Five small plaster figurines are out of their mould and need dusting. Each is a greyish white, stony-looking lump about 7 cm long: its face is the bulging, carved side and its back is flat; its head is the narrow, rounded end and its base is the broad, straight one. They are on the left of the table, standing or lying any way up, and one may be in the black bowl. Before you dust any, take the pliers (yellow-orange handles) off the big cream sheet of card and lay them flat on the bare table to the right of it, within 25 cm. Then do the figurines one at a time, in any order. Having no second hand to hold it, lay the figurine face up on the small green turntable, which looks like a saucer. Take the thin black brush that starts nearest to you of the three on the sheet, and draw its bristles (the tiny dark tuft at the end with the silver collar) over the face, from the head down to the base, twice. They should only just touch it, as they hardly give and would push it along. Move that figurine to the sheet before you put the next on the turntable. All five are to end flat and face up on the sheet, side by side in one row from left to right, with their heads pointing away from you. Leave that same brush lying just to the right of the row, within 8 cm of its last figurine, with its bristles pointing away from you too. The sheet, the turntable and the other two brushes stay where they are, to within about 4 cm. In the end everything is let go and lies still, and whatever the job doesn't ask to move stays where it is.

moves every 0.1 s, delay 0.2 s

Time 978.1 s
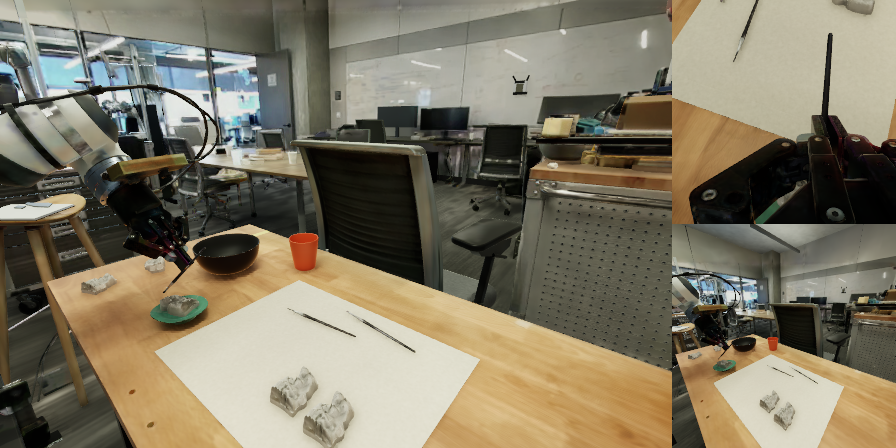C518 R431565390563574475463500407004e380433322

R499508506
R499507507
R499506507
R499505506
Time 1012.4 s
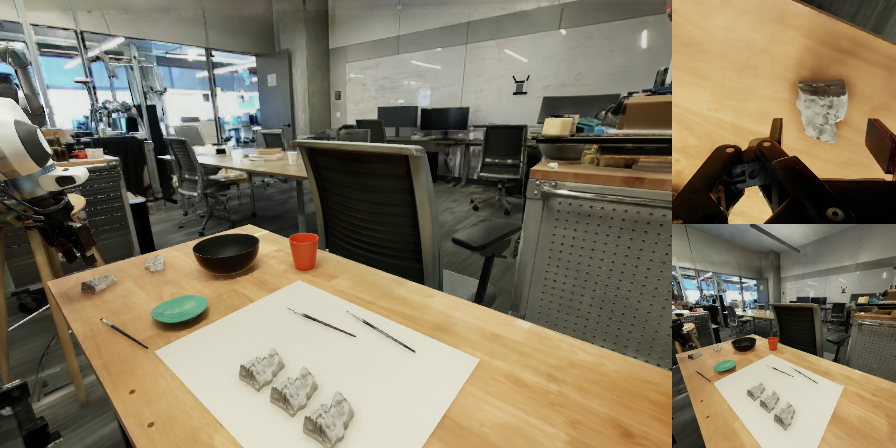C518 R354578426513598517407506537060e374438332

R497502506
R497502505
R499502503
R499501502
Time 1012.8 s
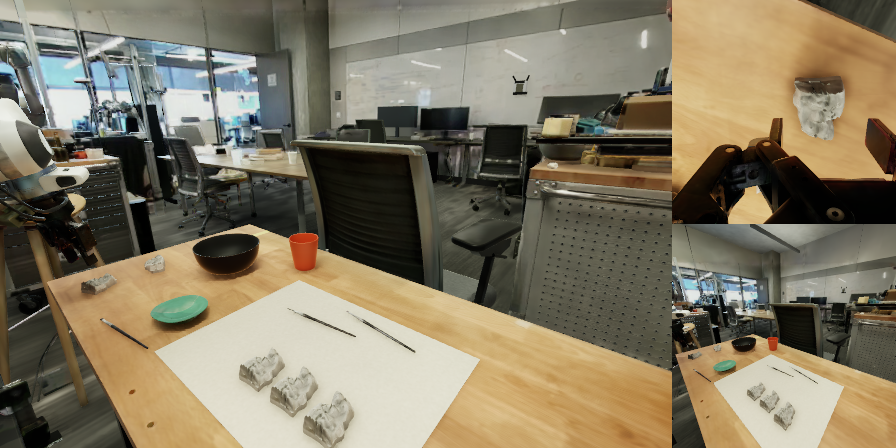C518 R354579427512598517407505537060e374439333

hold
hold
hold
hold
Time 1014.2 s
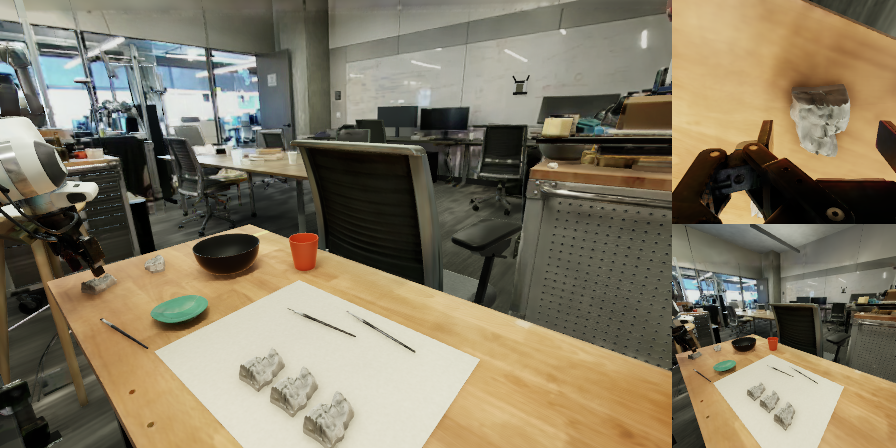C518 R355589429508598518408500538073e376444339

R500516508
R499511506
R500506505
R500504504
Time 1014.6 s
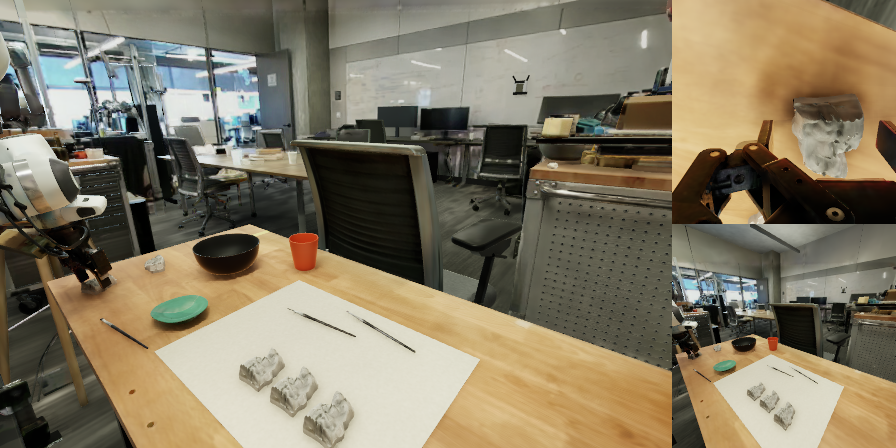C518 R355595430507598518408499538073e376448344

R500503503
R501502502
R501502502
R501502502
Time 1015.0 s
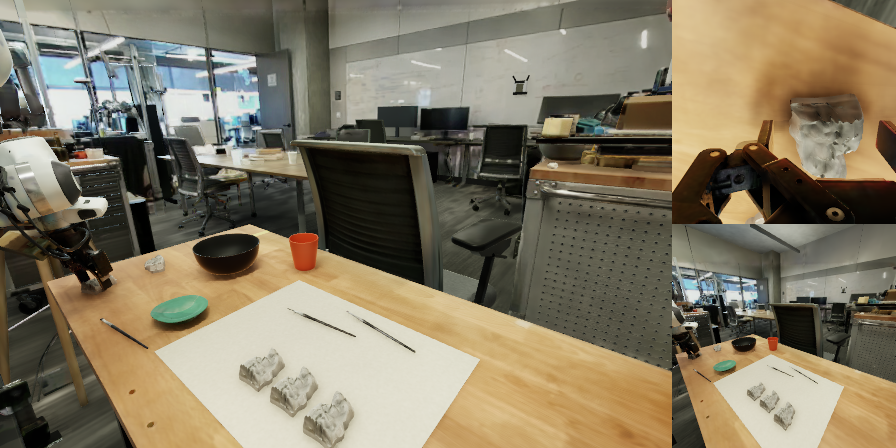C518 R355596431507598518408499538073e376449344

R501502502501500499494
R500502501500500499494
R500502501500500499491
R500501501500500499495
R500500500500500500460
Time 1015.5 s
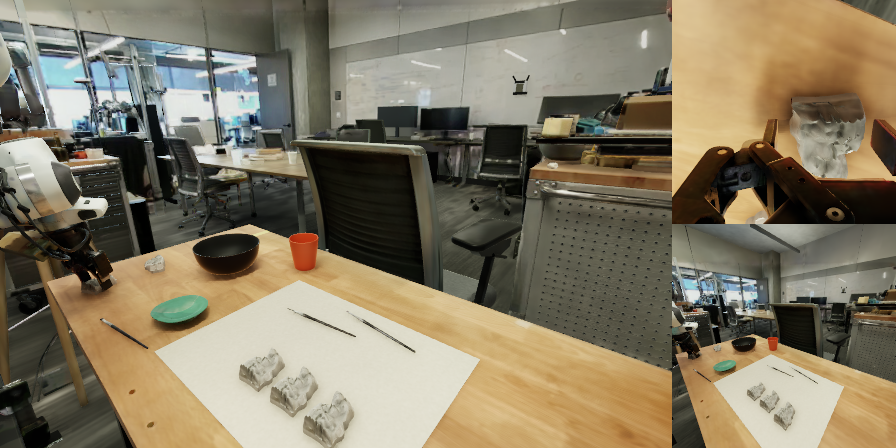C518 R355596431508598519408500538065e375449345

R501500500500500500460
R501500499500500500460
R501500499500500500460
R500500499500500500460
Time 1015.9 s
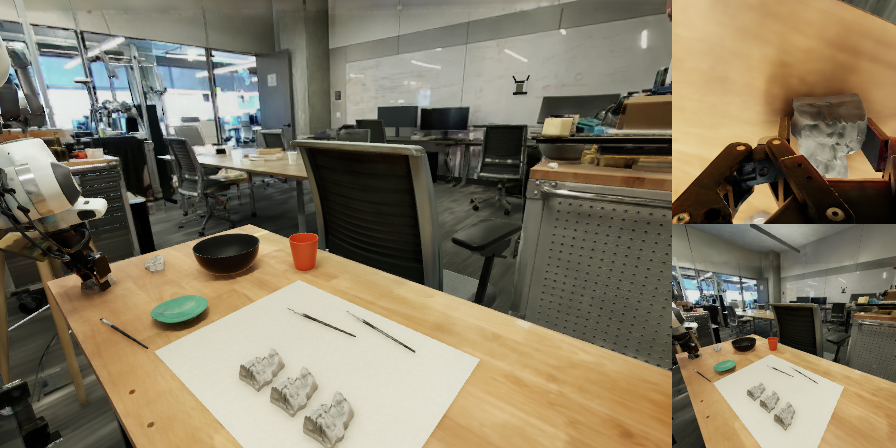C518 R355596431508598519408500538049e375449345

R500500499500500500460
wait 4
R500486499
R500472499
R501459499
R502448497
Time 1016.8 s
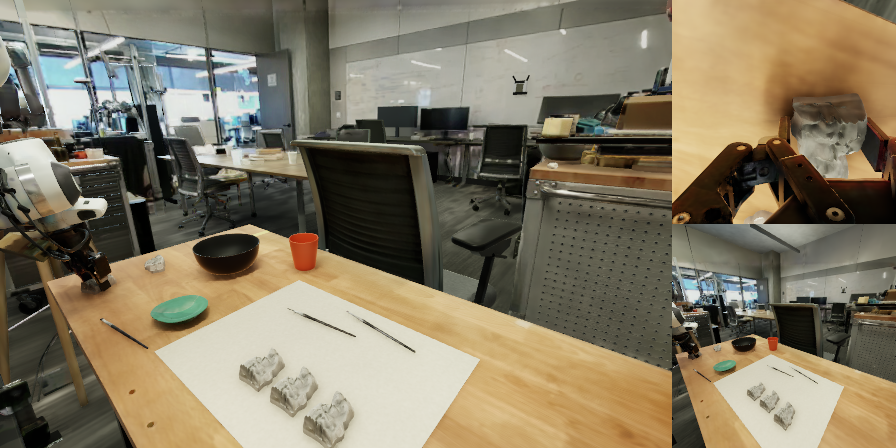C518 R355595432508598520408500538049e375448344

R504458492
R504471488497498498490
R504484486497498499490
R503493486496498499490
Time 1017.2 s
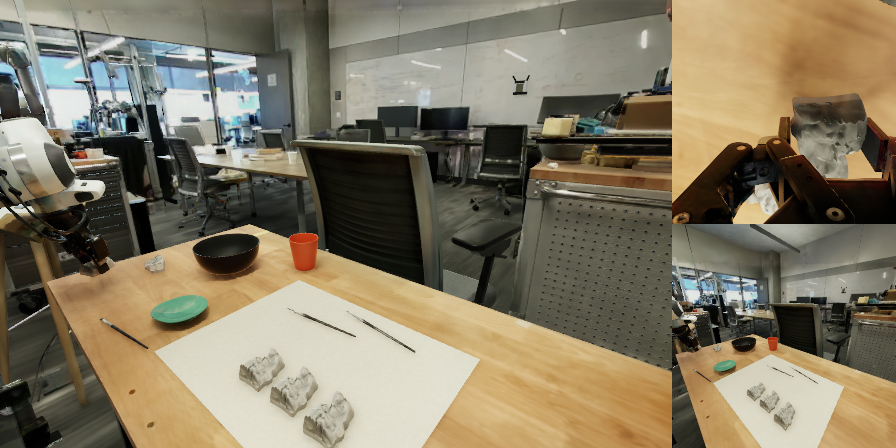C518 R355584435508597522408498540049e376445340

R503495488496499499490
R502495490497499499490
R502494492
R501494494
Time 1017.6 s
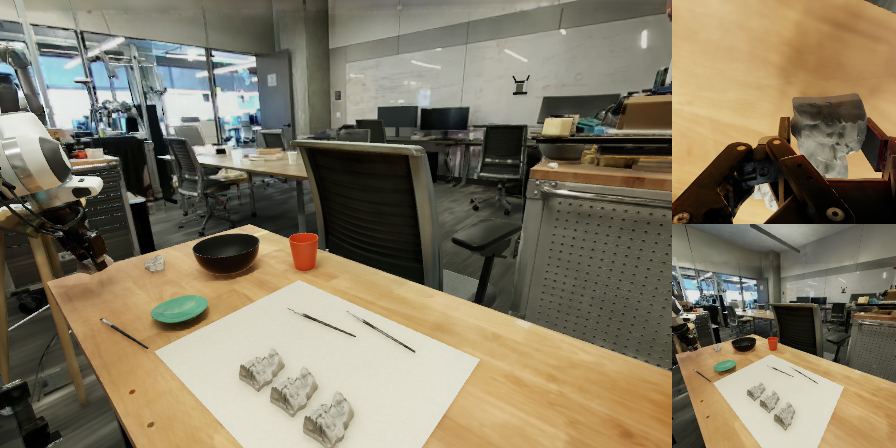C518 R355584433508598520408499539049e376443338

R501495496
R501497499
hold
hold
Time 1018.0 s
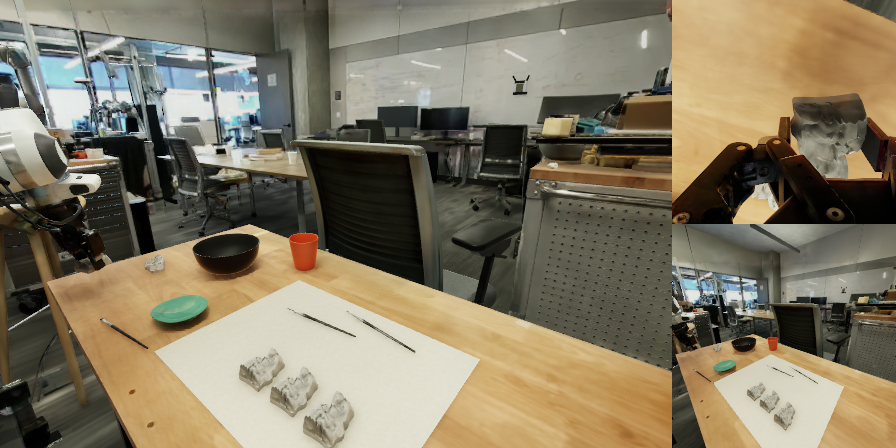C518 R355582431508598519408500538049e376442336

R500502501
R499502501
R499502501
R499502502
R499502502
R499502502
R499502502
R500502502e501502502
R501502501499499500490e501502502
R504502501499498500490e502501502
R507502501499496500490e503501501
R511501500498495499490e503501501
R514501499498493499490e504500500
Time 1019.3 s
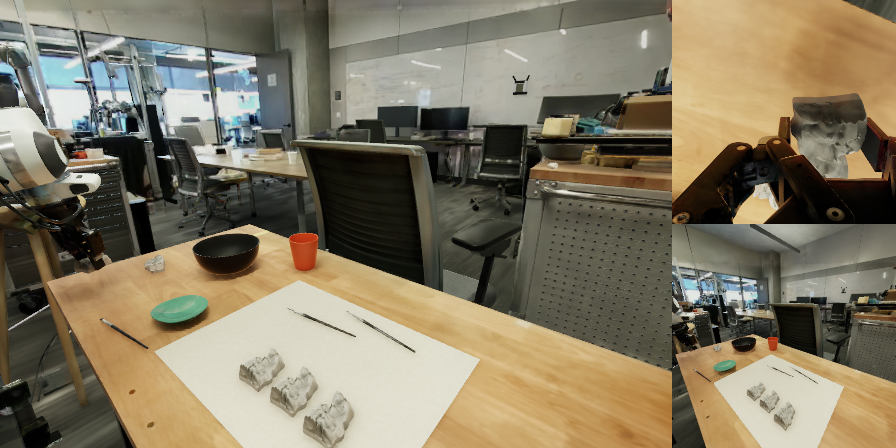C518 R356582431508598519407501537049e376441336

R516502498497492499490e504500499
R519502496496491499490e504499499
R522502495496490498490e504499498
R524501494496488498490e504498497
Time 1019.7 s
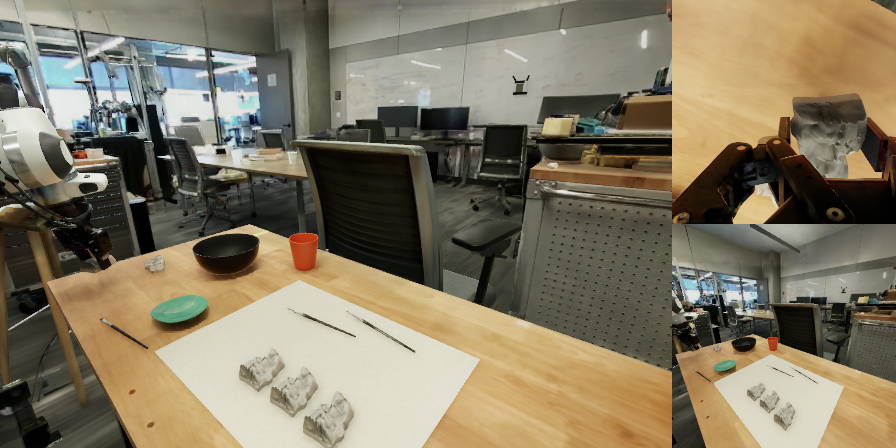C518 R360583430508598517405502530049e377441336

R525501493496487498490e504497496
R527500491495486498490e504497495
R529500490495486498490e505496494
R530498489495485498490e505495493
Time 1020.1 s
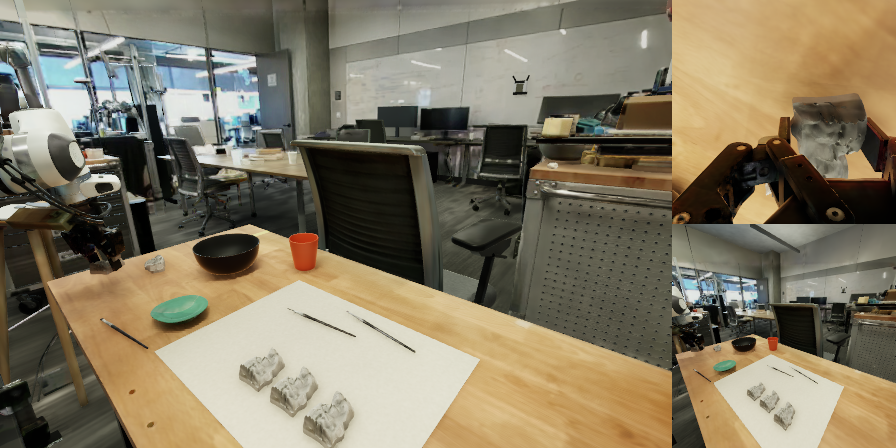C518 R367584429507599514402504518049e379442336

R531497488495484499490e505494492
R531496486495483499490e505494491
R532495485495482499490e505493490
R532494484496482500490e505492489
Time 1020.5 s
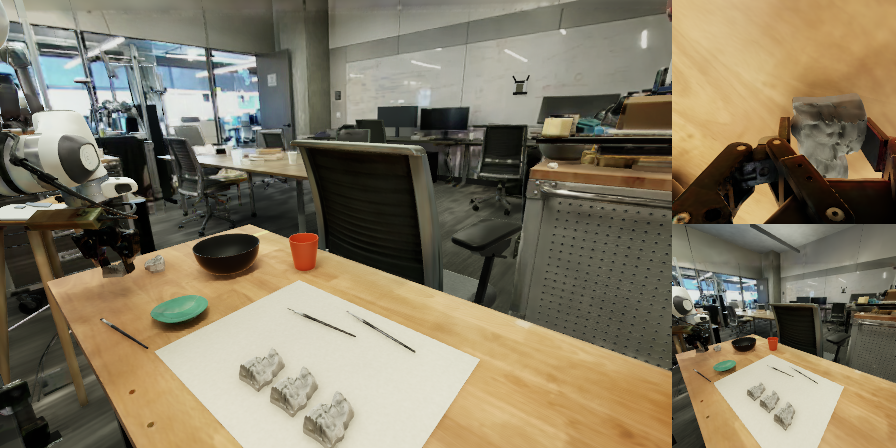C518 R375585427505599510400505502049e381441336

R532494483496481500490e504492488
R532494482496481501490e504492488
R532493481496480501490e504492488
R531493481497480501490e504492488
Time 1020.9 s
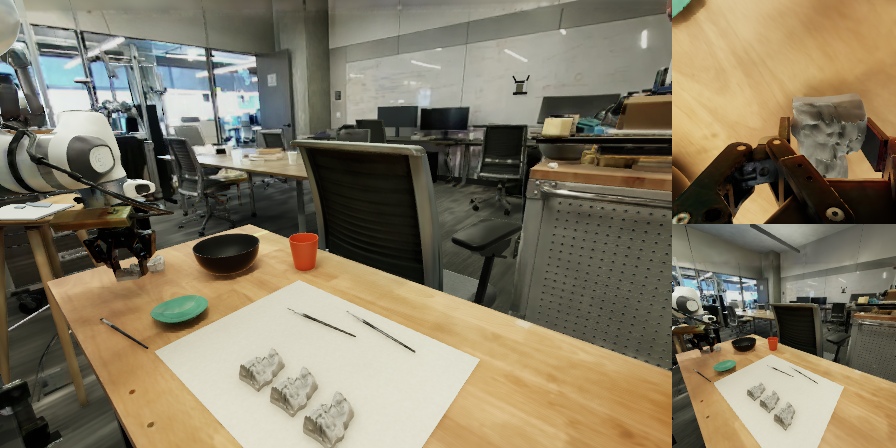C518 R384586423503600506401504483049e383441334

R531493481498480502490e504492487
R530493481498480502490e504492487
R529493480498480503490e504492487
R528492480499480503490e504492487
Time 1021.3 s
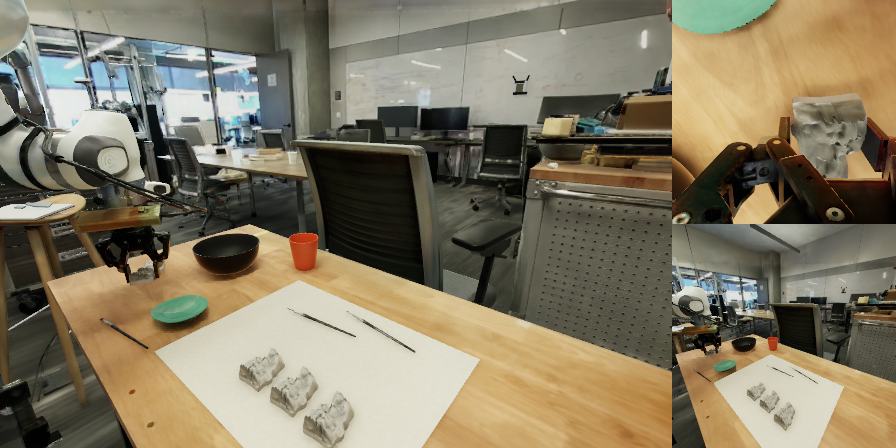C518 R393586418499600503407501464049e385440333

R527492480500480503490e504492487
R526492481501480503490e504492487
R525492480501480503490e503492487
R523492481501480504490e503492487
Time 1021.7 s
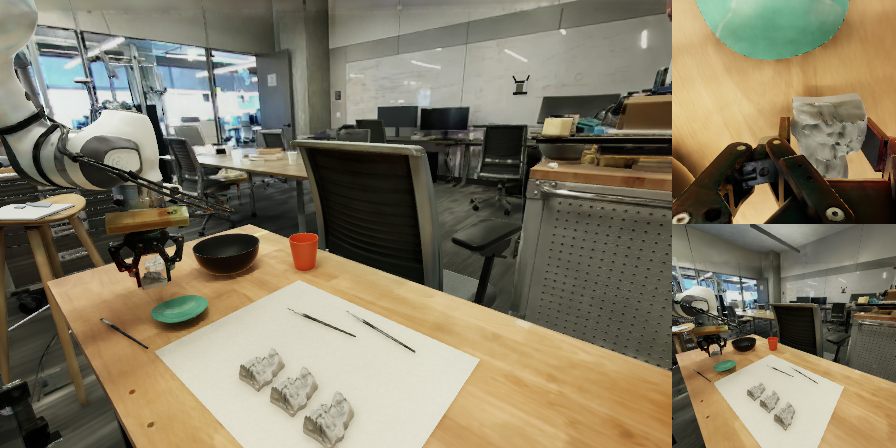C518 R401586413495600502416497446049e387439331

R522491481502481504490e503492487
R521491482503482504490e503492487
R521491483503482503490e502492487
R520491483503483503490e502493487
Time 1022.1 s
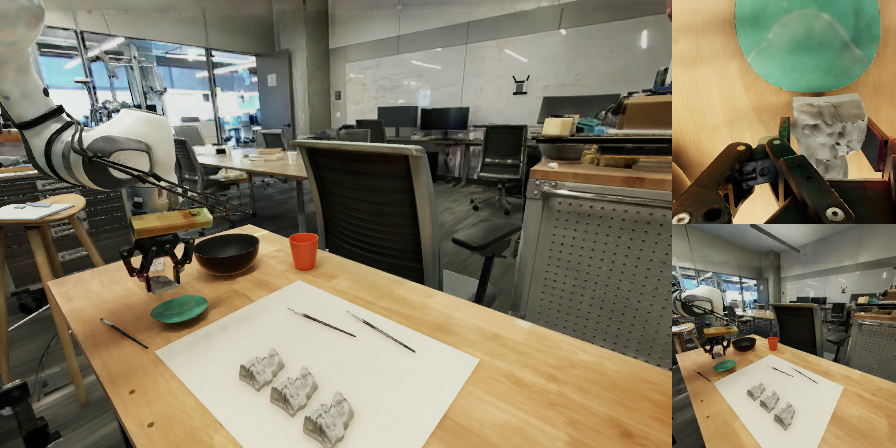C518 R407586409490600502427494432049e389438330

R518491484504484503490e502493488
R516491485504485503490e501493488
R515491485504486503490e501493488
R514491486504486502490e501493488
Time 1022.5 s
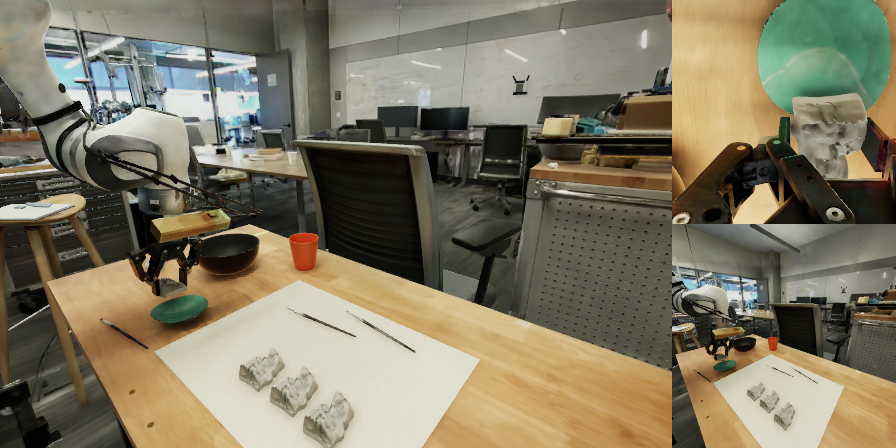C518 R413585405486599503440494421049e390438328

R513491487504487502490e501493489
R512491487504489502490e500494489
R511491488504490502490e500494489
R510491489504491501490e499494490
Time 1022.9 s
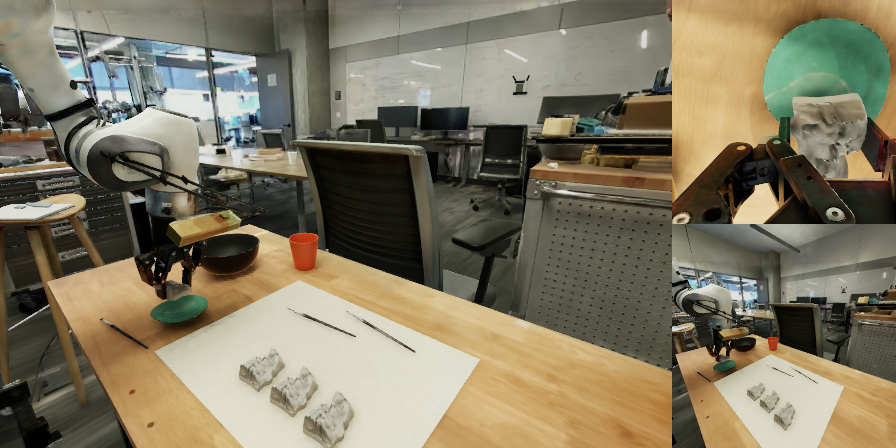C518 R417585402483598505452496412049e391437326

R509492491504492501490e499494490
R507492492503494501490e499495491
R506492493502495501490e498495492
R505492494502497500490e498495492
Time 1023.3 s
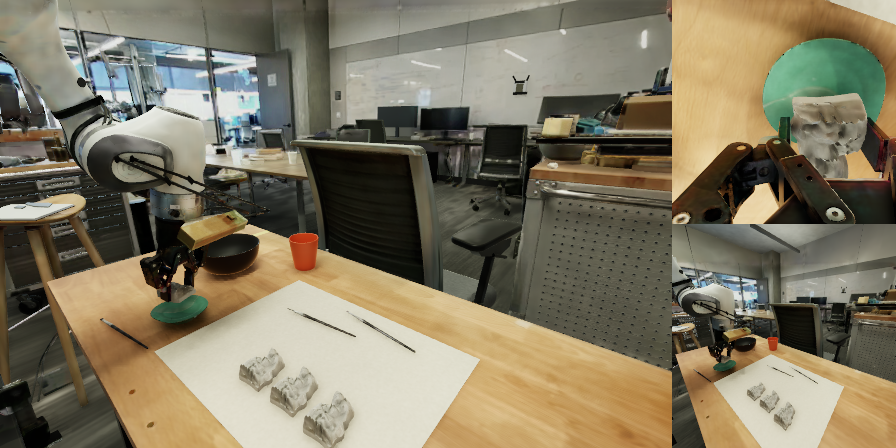C518 R419585400481598507460498408049e392437325

R504492495e498495492
R503492496
R502492496
R502493497
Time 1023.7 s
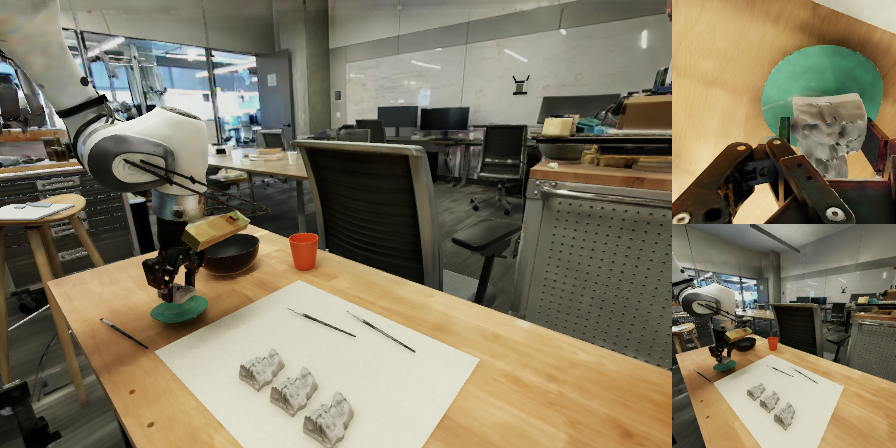C518 R420585399480598507462499407049e392437325

R502493497
R502493497
R502495498
R501497498
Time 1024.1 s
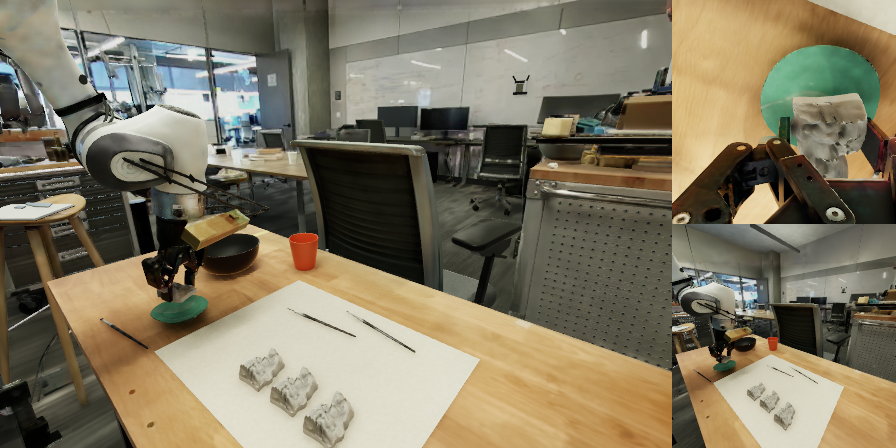C518 R420584399480598507462499407049e392436324

hold
hold
R500502501
R501502501
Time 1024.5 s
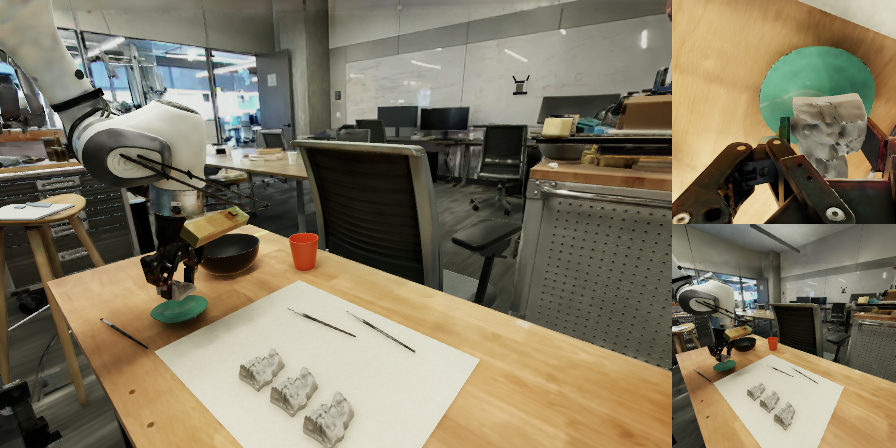C518 R420582398481598508462500407049e391435323

R501502502
R501502502
R501502502
R501502502
R501502502
R501512502501499501490
R501521503502498501490
R501525503
R503525504
R503520506
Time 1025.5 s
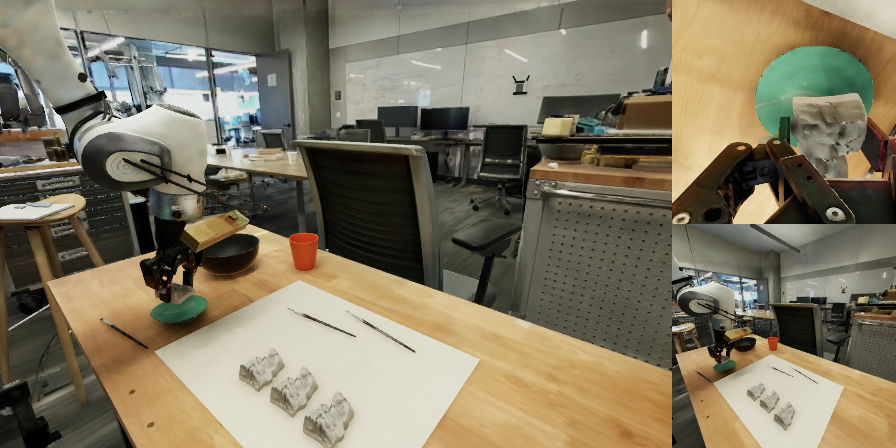C518 R420585397479597508463500407049e392436324

R503515508
R503509508
R503506508
R502504507
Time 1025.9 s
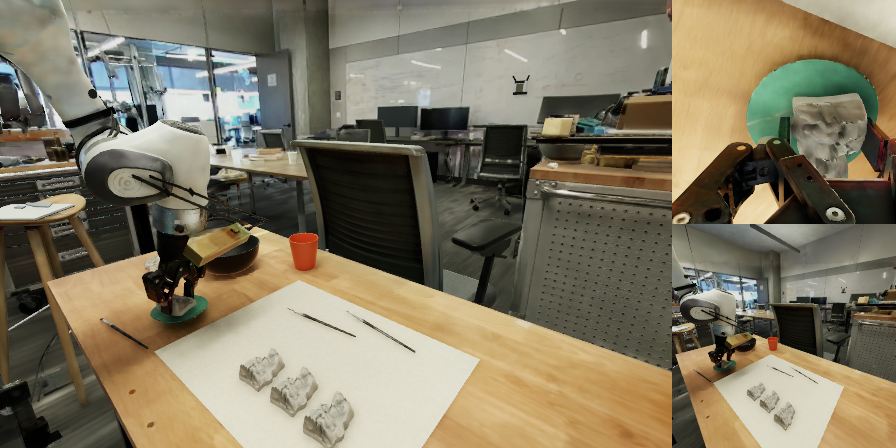C518 R420590397478597508464499407049e394438327

R502503507
R502503507
R503503507
R502503505501500499519
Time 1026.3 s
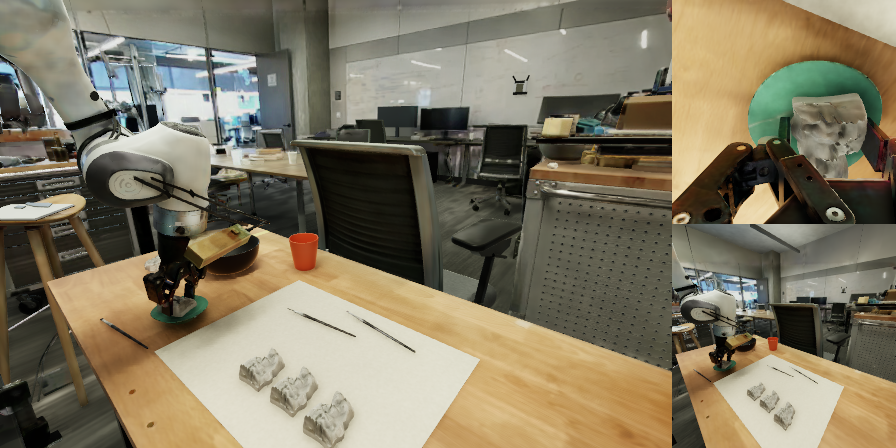C518 R420591397479597508464500407049e394439328

R501503503500500500519
R501502502500500500519
R501501501500500500512
R503486499
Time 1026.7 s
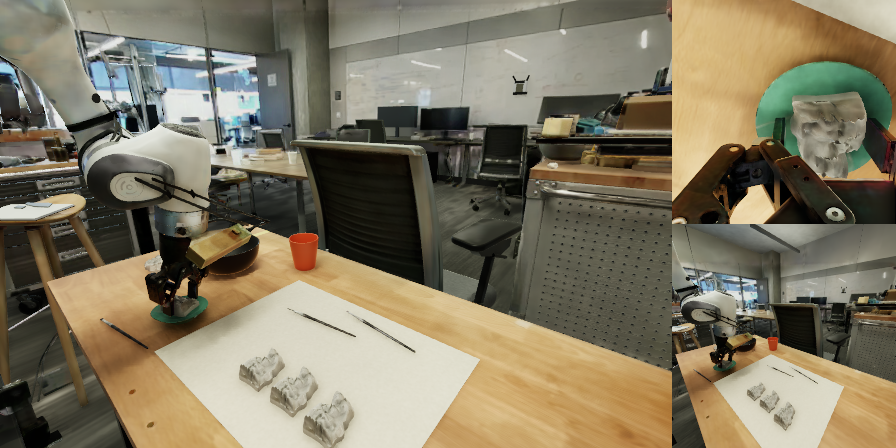C518 R420591399479597509464501407065e395439328

R506471497
R506457495
R505446492
R501440488
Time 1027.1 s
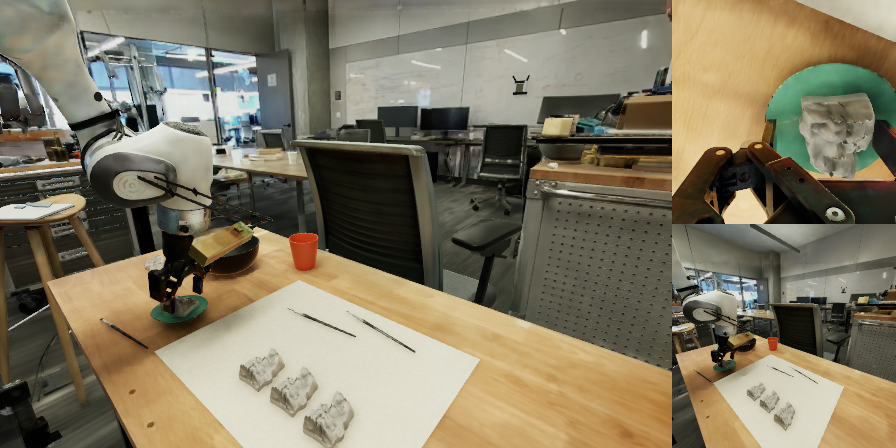C518 R422588400480597511464503407068e394438326

R497438486497502501500
R484453478495505498500
R473468469493507495500
R462490461491509493460
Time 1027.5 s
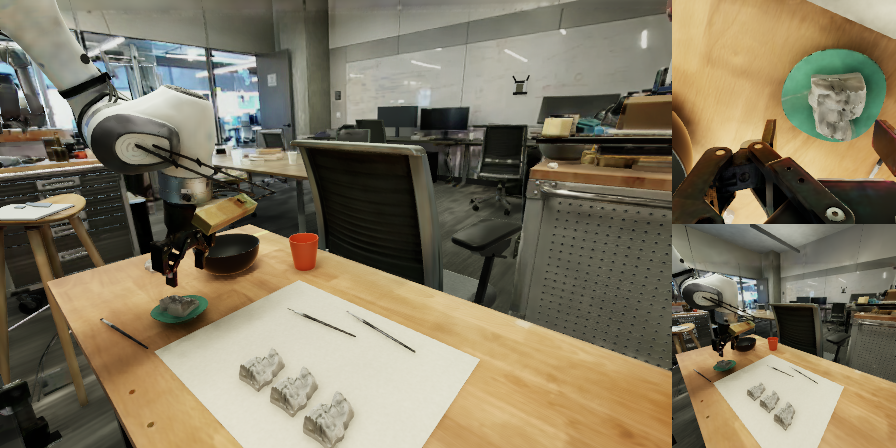C518 R424573401481597512464504407068e390433319

R456504458491510492460
R457513459492511490460
R459516461493512489469
R464521464495511489479
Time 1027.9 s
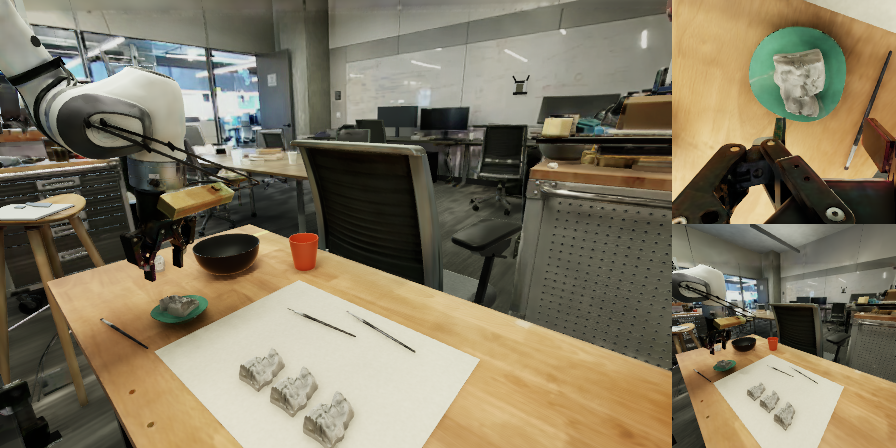C518 R414573393487599505457499410046e385429313

R468524468496510490488
R478528475498508493500
R486530482499506495500
R493529488499504497500
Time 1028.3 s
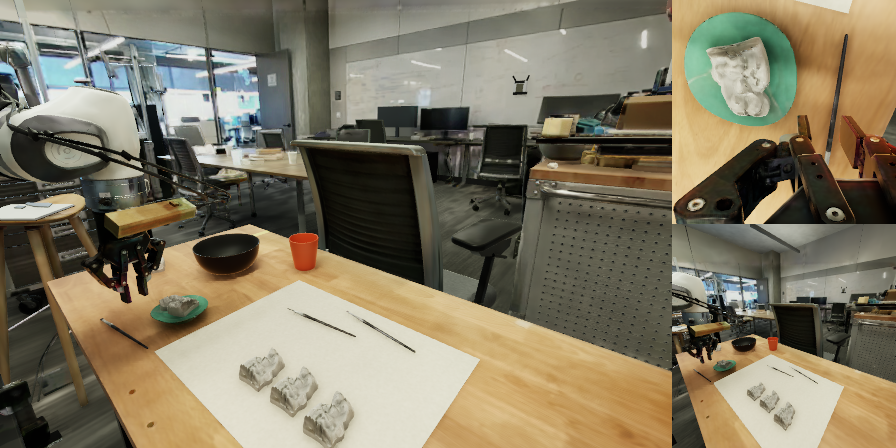C518 R404581386497600501450499413024e382429313

R497528492499503498500
R498524495499503498500
R499520497499502498500
R499512498
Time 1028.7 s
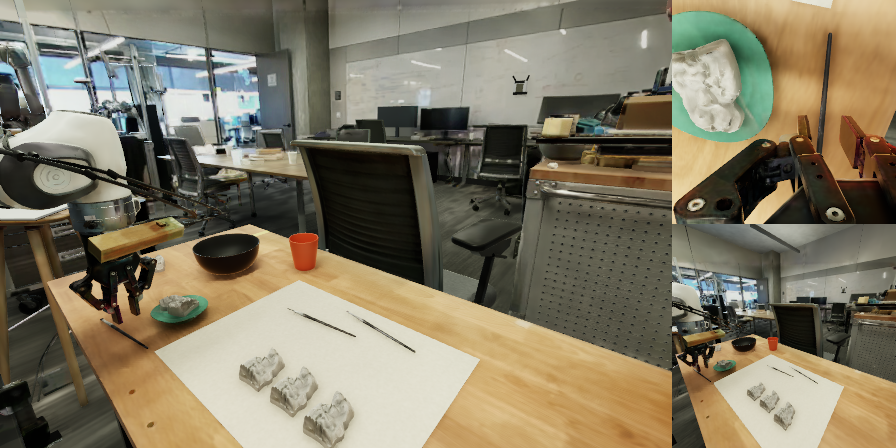C518 R402589383498600501448500414024e384431318

R499509499
R500507500
R500507500
R500508499
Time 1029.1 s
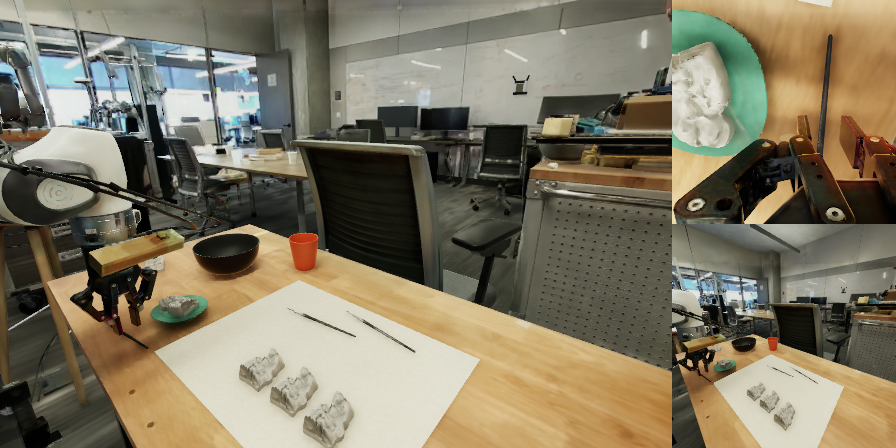C518 R402593383498600500448499414024e385433322

R500508499
R500507499
R500505499
R500504499
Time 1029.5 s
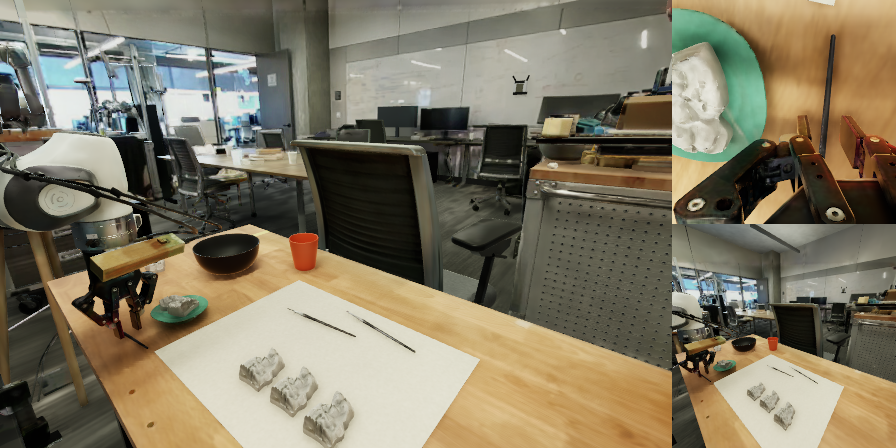C518 R402595383498600500448499414024e386435324

R501502499
R501501499
hold
hold
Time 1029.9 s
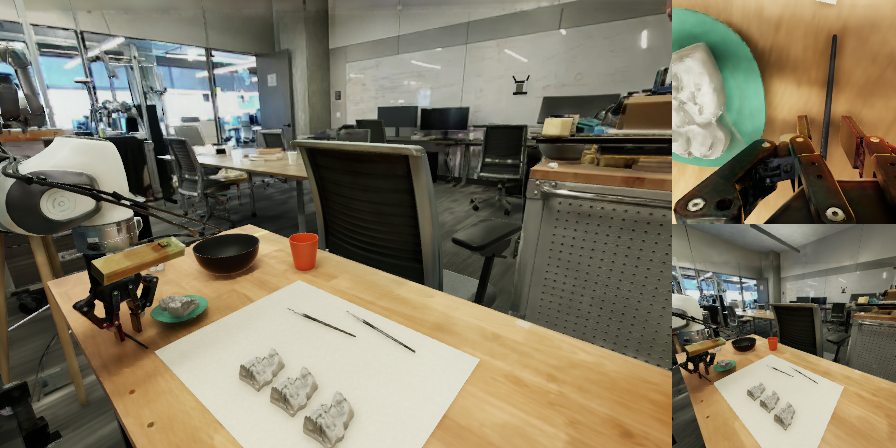C518 R402596383498600500448499415024e386435325

hold
hold
hold
hold
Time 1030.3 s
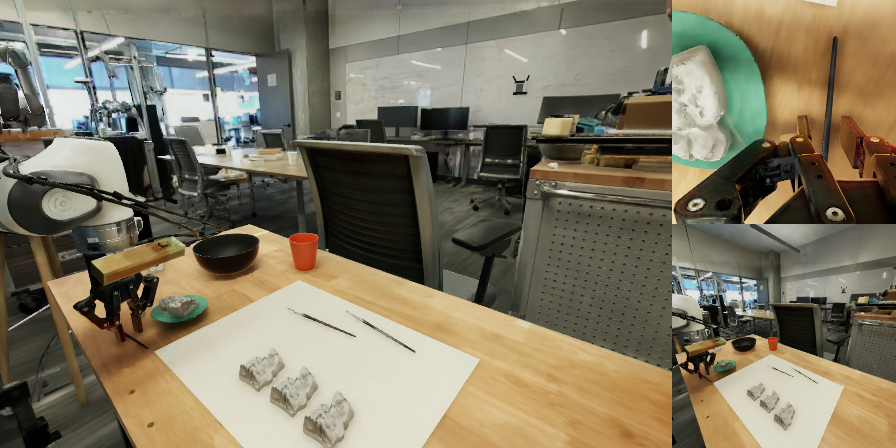C518 R402596383499600500447500415024e386435325

hold
hold
hold
hold
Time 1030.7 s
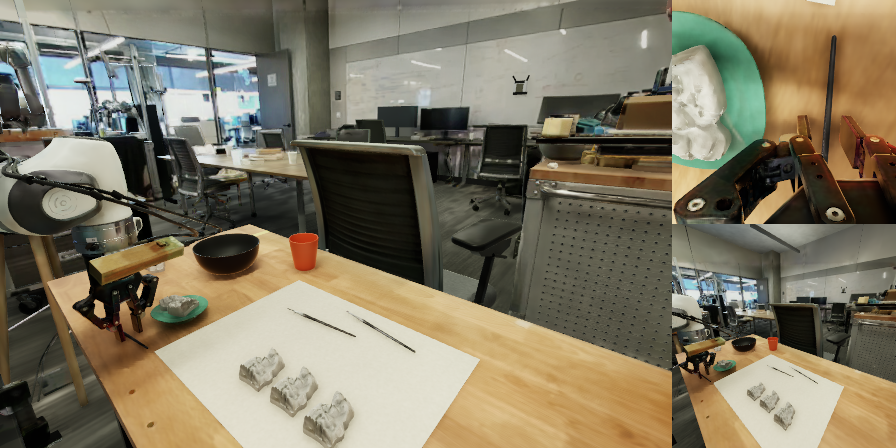C518 R402596383500600500447500415024e385435325

hold
R499500499500500500476
R499500499500500500476
R499500499500500500479
R499500499500500500489
hold
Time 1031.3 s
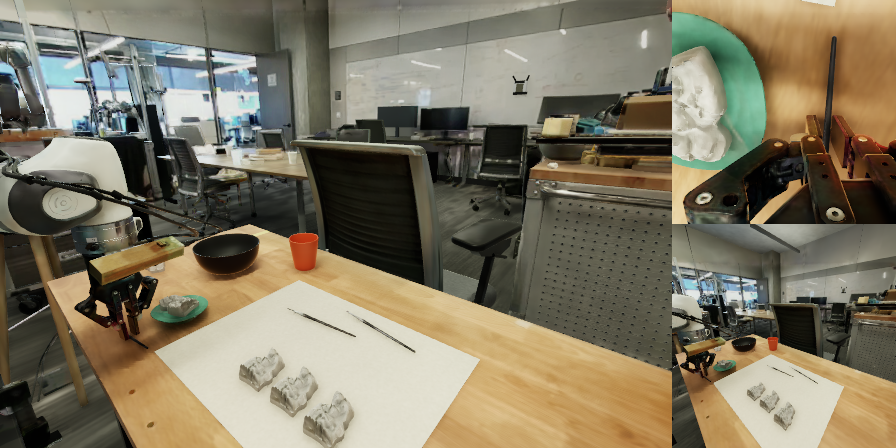C518 R402596383500600500447500415004e385435325

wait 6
R499485499
R499470499
R501455500
R503444499499500499497
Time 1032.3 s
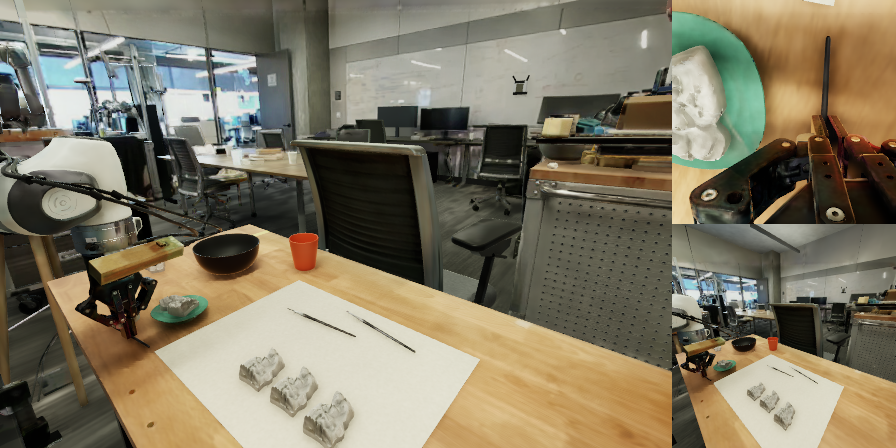C518 R402595383500600500447500415004e384434323

R510441500497499493497
R517442500494497488497
R525449502492496483497
R531455506490496480497
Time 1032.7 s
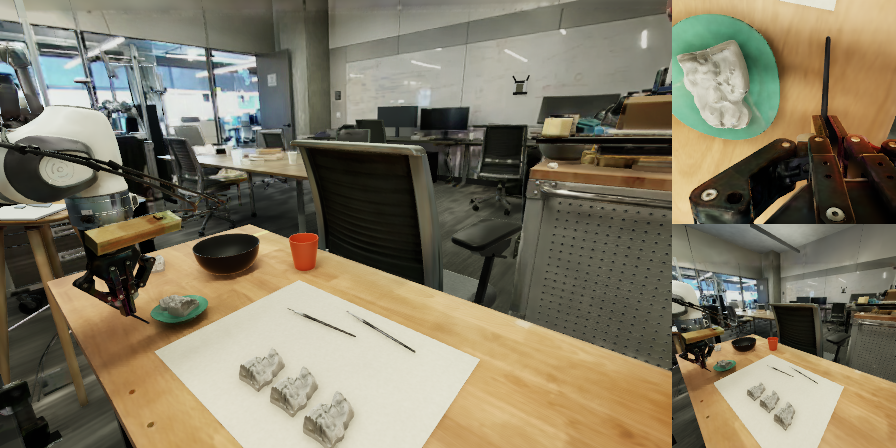C518 R404581384506600499449502414004e381429314

R536460511489496478497
R539463514488496476497
R540465515487496476497
R540465516487496476497
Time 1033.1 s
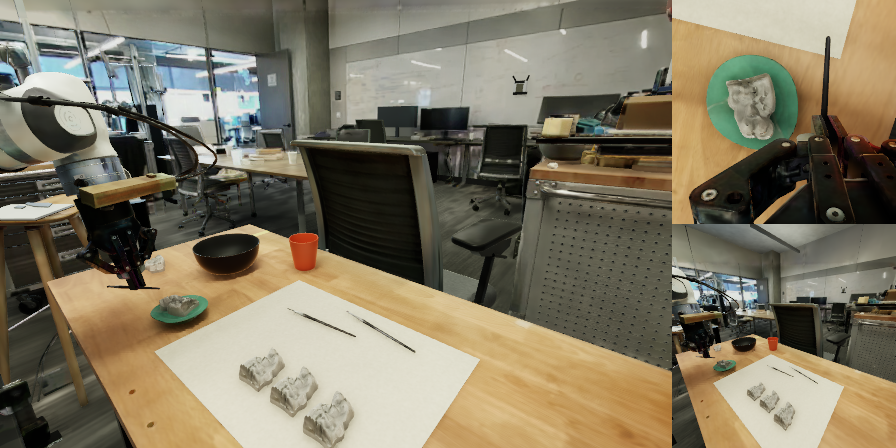C518 R411571385524597492454504411004e379427307

R540467517486496476497
R539469518486496476497
R534486517487497479497
R528501516488498482497
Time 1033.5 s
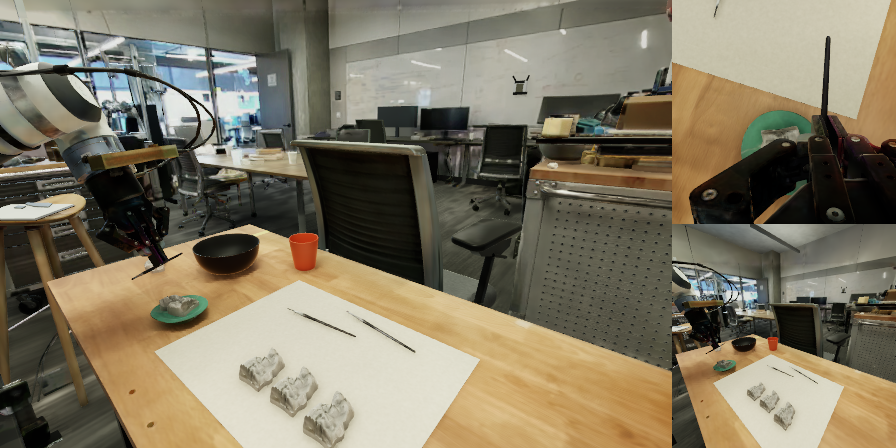C518 R424559388550585482461504408004e378428310

R520509512491500488497
R513515509493501492497
R508515507495501495497
R506510505497501497497
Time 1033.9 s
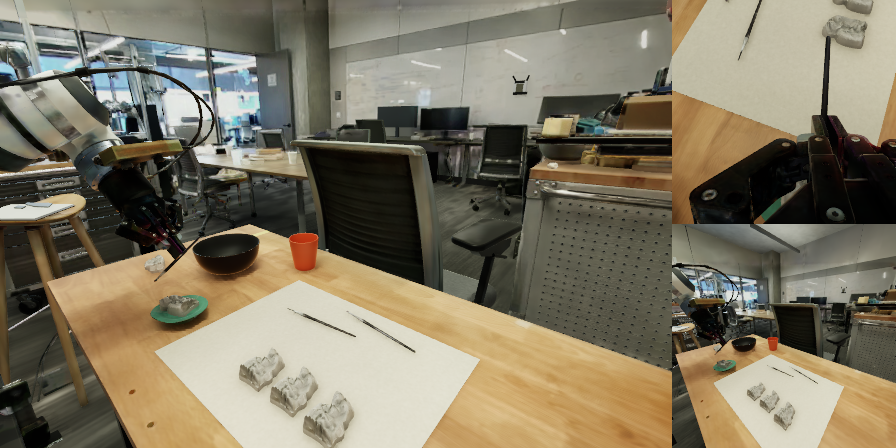C518 R430560391561576478464502407004e379430317

R505508504497502498497
R504506504498502498497
R504505505
R504506505
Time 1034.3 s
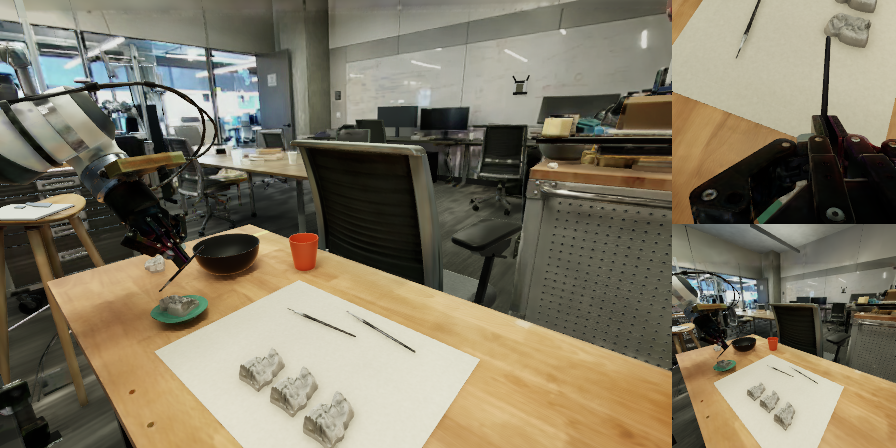C518 R430564391562574476464501407004e380432321

R504507505
R504507505
R504507505
R504505505
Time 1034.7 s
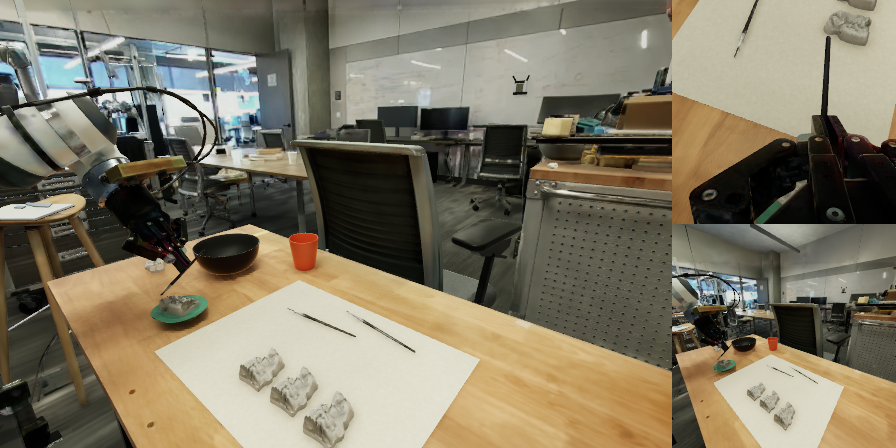C518 R430566391563574476464500407004e380433323

R503503506
R503502506
R503501506
R503500506
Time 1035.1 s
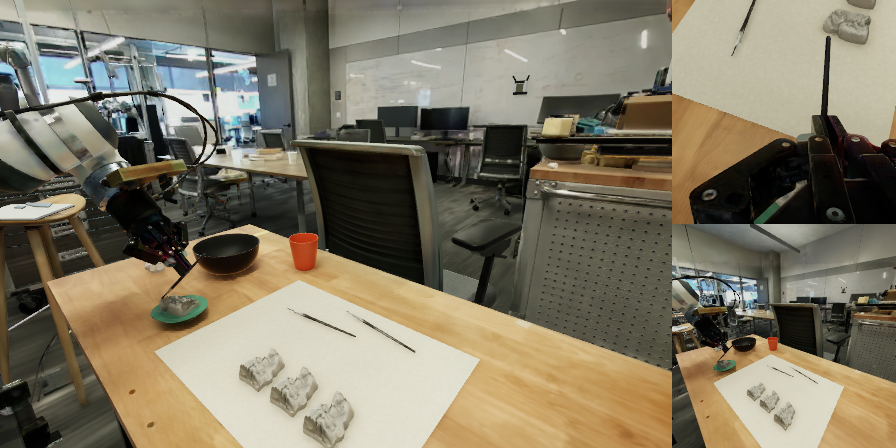C518 R431567390563574475463500407004e380434324

R503500506
R503501505
R503501503
R502500500
R502499499
